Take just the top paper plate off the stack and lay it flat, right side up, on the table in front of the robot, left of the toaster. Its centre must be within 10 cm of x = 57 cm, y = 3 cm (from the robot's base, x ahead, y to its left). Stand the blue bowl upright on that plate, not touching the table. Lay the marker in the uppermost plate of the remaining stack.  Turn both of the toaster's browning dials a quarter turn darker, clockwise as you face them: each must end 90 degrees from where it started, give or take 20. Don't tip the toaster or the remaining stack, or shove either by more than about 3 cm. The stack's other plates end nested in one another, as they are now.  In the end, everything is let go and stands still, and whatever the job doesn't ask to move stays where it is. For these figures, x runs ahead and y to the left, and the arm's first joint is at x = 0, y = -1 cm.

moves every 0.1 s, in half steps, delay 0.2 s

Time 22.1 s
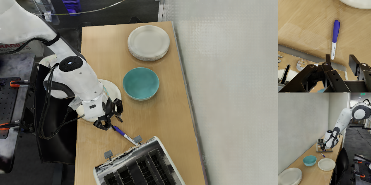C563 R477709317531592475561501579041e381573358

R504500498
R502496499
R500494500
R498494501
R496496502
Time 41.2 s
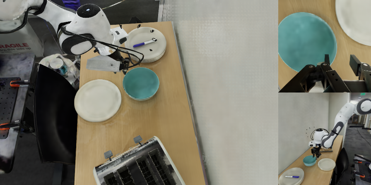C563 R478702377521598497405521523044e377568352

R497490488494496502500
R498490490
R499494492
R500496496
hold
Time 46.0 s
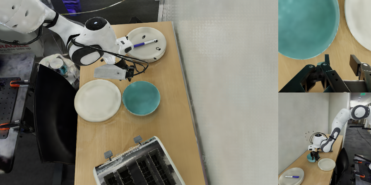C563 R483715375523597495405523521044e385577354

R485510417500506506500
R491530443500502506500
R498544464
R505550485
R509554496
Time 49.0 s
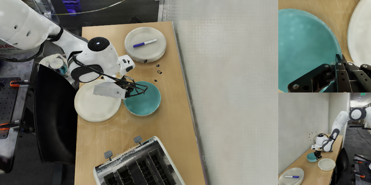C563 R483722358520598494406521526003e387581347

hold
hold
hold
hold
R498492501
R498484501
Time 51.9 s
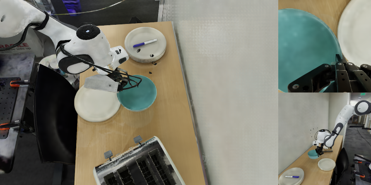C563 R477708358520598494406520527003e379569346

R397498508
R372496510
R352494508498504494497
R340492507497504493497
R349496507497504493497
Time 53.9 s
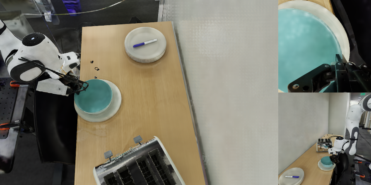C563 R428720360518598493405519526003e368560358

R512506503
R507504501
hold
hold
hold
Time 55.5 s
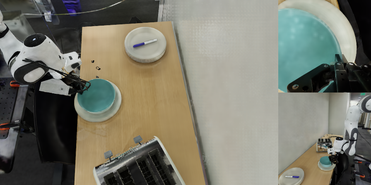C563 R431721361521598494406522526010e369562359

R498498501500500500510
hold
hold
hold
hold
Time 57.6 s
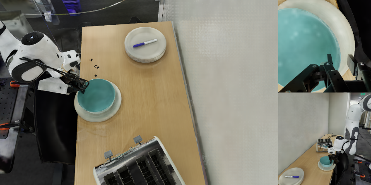C563 R430718361521598494406522527035e366560358

R520436450482482508507
R540450425474474511509
R560464405467468514500
R584482384459460517506
R602498370452454520500
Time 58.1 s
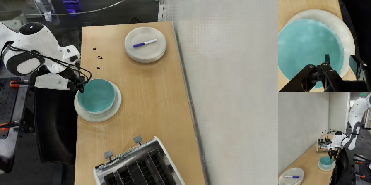C563 R432707354517597486404520518044e359554353

R614512359448452522500
R623524355447450522500
R627534353445448523500
R630538354445448523500
R625538363447450524500
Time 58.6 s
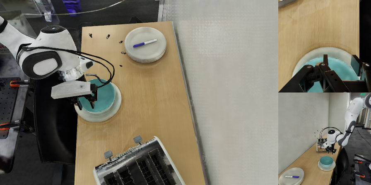C563 R447703331514592462401509487048e364557352

R619536374449454524500
R606534395457460520500
R593534411462464518500e573582508
R572532435471472514500e558568504
R558530452479478511500
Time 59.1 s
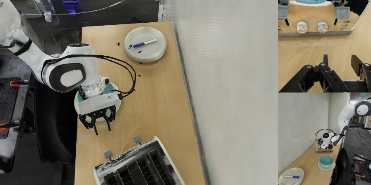C563 R465704307516579441408490461048e377568355

R540528470486484508500
R528524484492488506500
R518524492496492506500
R514524496498494505500
R512524497498494505500
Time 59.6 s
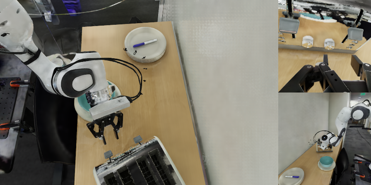C563 R472705300519573434413482455048e382574355

R510524498498496505500
R509524496
R508518499
R504512500
R503504503
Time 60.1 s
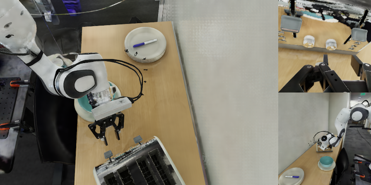C563 R473707299519572433414480453048e383576356

R500498504
R497496503
R497496503
R494496502
R494496502
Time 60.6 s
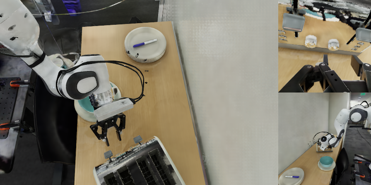C563 R474709299519572433414479453048e384577355

R494496502
R494496502
R494496502
R494496502
R494498500
R494498500e497488471
R494500500e495484441
hold
R504494494
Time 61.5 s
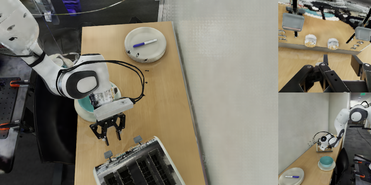C563 R474709300518573434414479453048e384577354

R506496493
R504502500
R503506507
R500508506
R500506500
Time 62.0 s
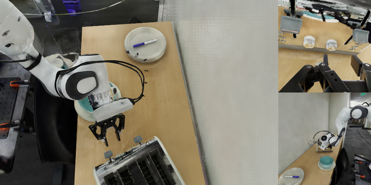C563 R474707299519573434414480453048e383575348

R500506496
R500506496
R500506496
R501506497
R503504497
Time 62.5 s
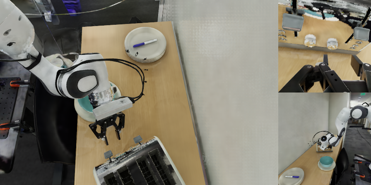C563 R474708300519572434414480453048e383575348

R504502498
R504500498
R506498500
R506498500
R504500500
R502500499
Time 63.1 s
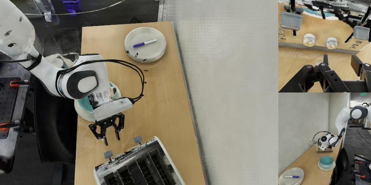C563 R473708299519573434414479453048e384575348

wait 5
R504506498498498496500
R504512494498498494500
R509528485495498487500
R513542479491498480500
R517552473491498478500
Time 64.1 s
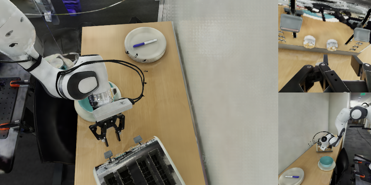C563 R474709298520571433414480453048e384576348

R519556473491498478500
R521550474495500483500
R523540477496500486500
R522530480499498492500
R521522483
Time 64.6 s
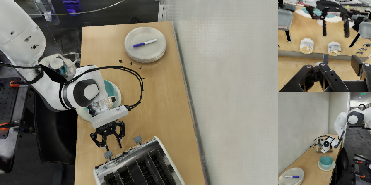C563 R475717292528564429412487454048e389583351

R517516489
R514512492
R510508498
R508504499
R504504500
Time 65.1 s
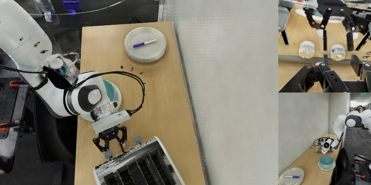C563 R477721289530563428412488453048e391588351

R504502500
R503502501
R503502501
hold
hold
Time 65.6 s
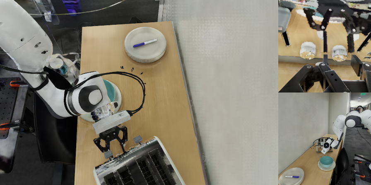C563 R478721289530563428412489453048e392589351

hold
hold
R501500502500500500460
R501500502500500500460
R499500503500500500460
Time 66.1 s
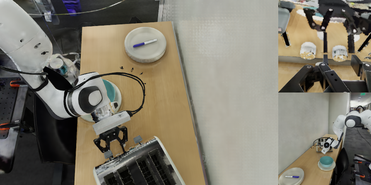C563 R478721289531563429412490453047e392589350

R499500503500500500465
R501500502500500500473
R501500502500500500473
R501500502500500500473
hold
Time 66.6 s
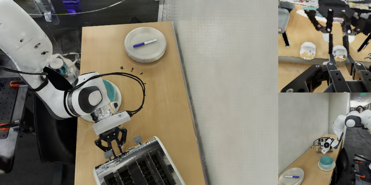C563 R478721289531563429412490453027e392589350

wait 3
R501500502501500497490
R502500504504502494490
R502500504508502488490
R502500504510502483490
R502500504515502474490
R502500504517502469490
R504500505518502466490
R504500505519504464490
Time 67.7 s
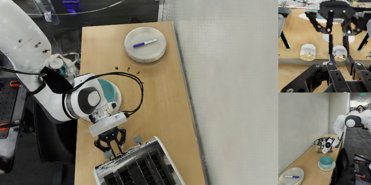C563 R478721289537563432412501453027e391588350

R504500505521504463490
R504500505522504460490
R504500505524504459490
R504500505524504459490
R504500505520504461490
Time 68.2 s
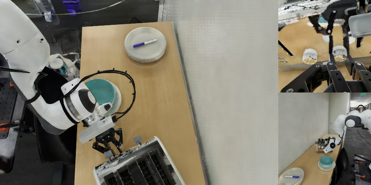C563 R479721289551561439414528457027e391588350

R503498503519504462490
R503498503516504465490
R503500503515504468490
R502500504511504476490
R502500504509504481490
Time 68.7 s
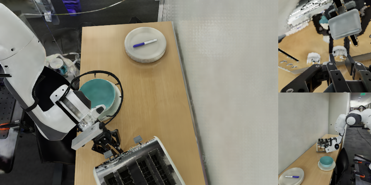C563 R479721289563556446423552463027e390586345

R502500504506504484490
R502500504505504487490
R501500502504502490522
R501500502503502492522
R501500502502502495522
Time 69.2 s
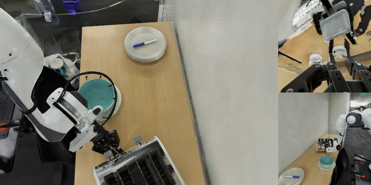C563 R480721290568552448428561466027e390585342

R502498504500502496514
R503494503
R502494504
R499496503
R498496501
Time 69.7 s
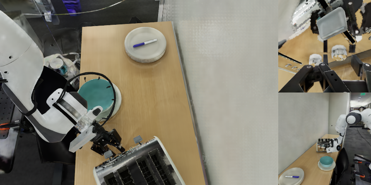C563 R480721290569551449429563468049e390585341

R496498500
R496496500
R497496499
R497496499
R495494504
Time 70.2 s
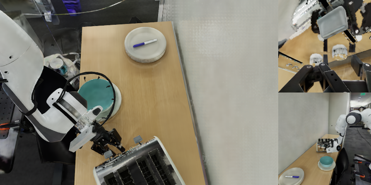C563 R480721290569551448429563468049e390585341

R493494509
R488490518497500503500
R486488528496500506500
R483486533491498515500
R482484534484498524500
R482486525478496540500
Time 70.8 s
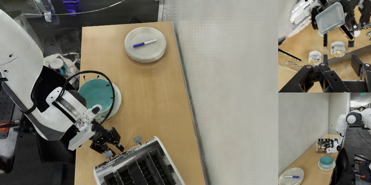C563 R479721292568551448429562468049e390585343

R485488517473496550500
R491490510472494557500
R500492506472492562500
R506496504474490561500
R512502502474488561500
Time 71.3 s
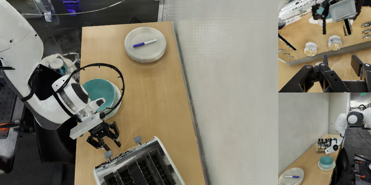C563 R474720295554558439416538461049e389583349

R516508497477488553500
R519514494479488548500
R525514483483490537500
R529512477486492528500
R533512475490492517500
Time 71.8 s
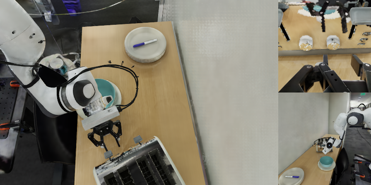C563 R473719295535564431410502456049e389584353

R535514475494494511500
R532514478496496506500
R530512483
R527510491
R525508498
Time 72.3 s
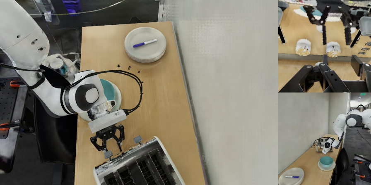C563 R475720290530563429411491455049e390587352

R522508501
R521508504
R521508504
R521506504
R519506503
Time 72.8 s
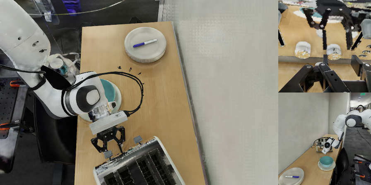C563 R476720289530563428411491455049e391587351

R513506499
R506504500
hold
hold
hold
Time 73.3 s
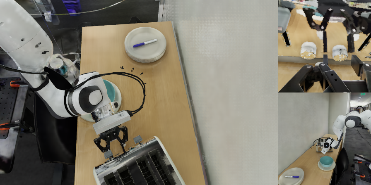C563 R478721289531563429412490453049e392589351

hold
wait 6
R498498501500500500460
R498498501500500500460
R498498501500500500460
R498498501501500502465
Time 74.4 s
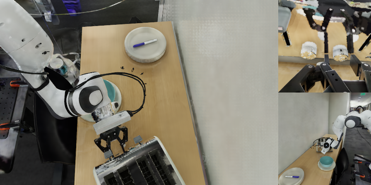C563 R479721289531563429412490453040e392590351

R501498502502498499473
R501498502502498499473
R501498502502498499473
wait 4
R501498502503500497490
R501498502504500494490
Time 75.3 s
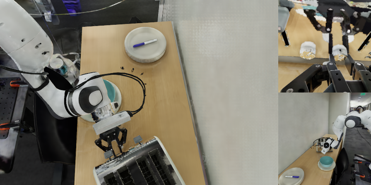C563 R478721289530563429412490454027e392589351

R501498502505500487490
R502498504507500482490
R502498504511502476490
R503498503514502470490
R503498503516504465490
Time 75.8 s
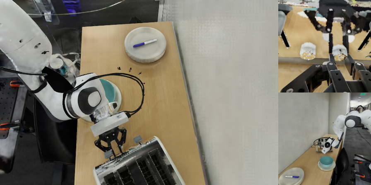C563 R478721289533564431412495453027e392589351

R503498503518504460490
R503498503519504457490
R503496503521506457490
R503496503521506457490
R503496503521506457490
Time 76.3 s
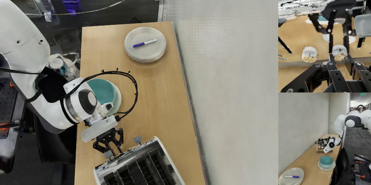C563 R479721289548563439413522455027e391588350

R503496503521506457490
R503496501520508459490
R503496501517506463490
R501496502516506465490
R501496502512506471490
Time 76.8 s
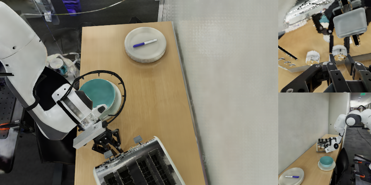C563 R479721290561558446421547461027e391586346

R501498502510506476490
R500498500507506482490
R500498500508506484490
R500498500505504487522
R500498500504504490522
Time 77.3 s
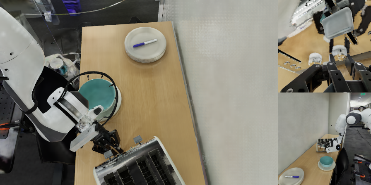C563 R480721290567553448427559465027e390585343

R500498500503504492522
R502496499501504493514
R504496498501502493505
R504496498
hold
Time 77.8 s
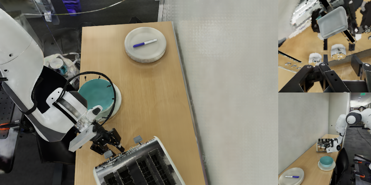C563 R479721290568552449429562467048e390585342

hold
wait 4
R497500503
R495500509
R492498516499500503500
R489494524
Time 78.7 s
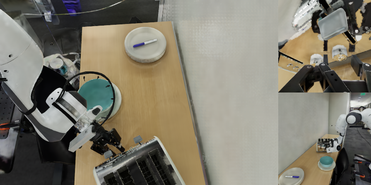C563 R480721290569551448430563468048e390585342

R489492531492500512500
R488490533486500519500
R493492531481500532500
R498494527477498542500
R508496518475496549500
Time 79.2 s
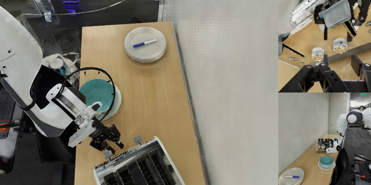C563 R478720294567552447427560466048e389584344

R517498515475496554500
R524502511475494554500
R529508512475492554500
R533514512475490554500
R533518512475490554500
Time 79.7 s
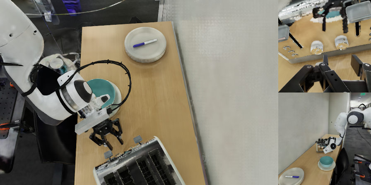C563 R477718297550560438414530459048e388583351

R535518511474490557500
R537516510470490558500
R538516512469492561500
R539520514468492563500
R538522512470492563500
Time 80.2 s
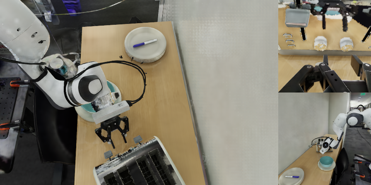C563 R480717299531563429411492455048e390586354

R539526510472494562500
R538530503477494553500
R540532498483496546500
R539536490488498533500
R536536483493500525500
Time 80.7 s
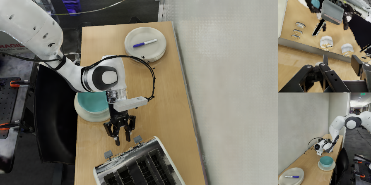C563 R484716300512555418423453457048e393594355

R533534482498500516500
R528532484500500511500
R525530492501500508500
R519528499502500506500
R516524497
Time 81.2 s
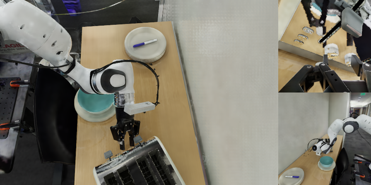C563 R488718296507552415429443459049e396602354

R515524500
R512522503502500506500
R511522506502500506500
R510522509502500506500
R510520509
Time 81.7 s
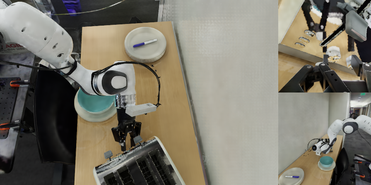C563 R489718294507552415429443459049e397604353

R507514506
R506506504
hold
R500496500
R498494501
